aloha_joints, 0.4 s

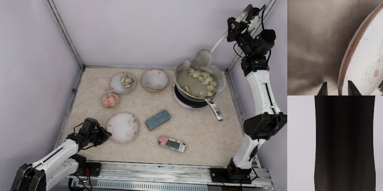R joints 1 115 127 5 -23 10, 579 -321 531, 88 41 26, 44 -90 -7, 9. L joints -19 53 16 -21 19 -61, 183 279 27, 35 -47 -81, 49 -65 58, 24. Camera -127 42 965, 54 4 -84, 5 -100 -1
[-0.323, 0.927, 0.272, -0.374, 0.336, -1.063, 0.25, 0.021, 2.006, 2.216, 0.079, -0.399, 0.181, 0.09]

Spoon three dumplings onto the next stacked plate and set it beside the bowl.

[-0.320, 0.936, 0.280, -0.382, 0.340, -1.062, 0.00, 0.021, 2.006, 2.216, 0.079, -0.399, 0.181, 0.00]
